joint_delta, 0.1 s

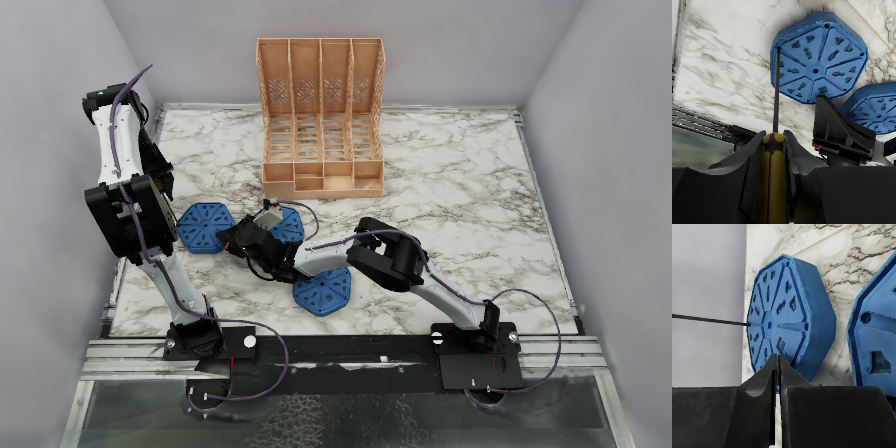R joints 71 142 93 28 29 74, 263 297 44, 72 61 -33, 5 -52 -85, 0. L joints 19 108 105 -87 -2 -14, 297 410 171, -4 3 -100, 55 -83 -5, 17. Camera -217 57 967, 48 -4 -88, -3 -100 3

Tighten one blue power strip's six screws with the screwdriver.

R500501502482500497500 L454508495501489884483
